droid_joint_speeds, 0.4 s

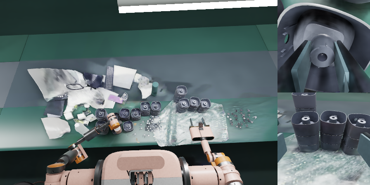R joints 61 -72 -80 -121 19 23 0, 376 -414 186, 94 1 -34, 2 -100 2, 78. L joints -108 -82 149 -104 -21 107 -4, 371 197 46, -2 1 -100, -86 -51 1, 23. Camera 1 -5 1401, 45 1 -89, -3 -100 -2

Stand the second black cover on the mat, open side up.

[0.00, 0.00, 0.00, 0.00, 0.00, 0.00, 0.00, 0.00, 0.02, 0.01, 0.01, 0.01, 0.01, -0.03, 0.00, 0.87]
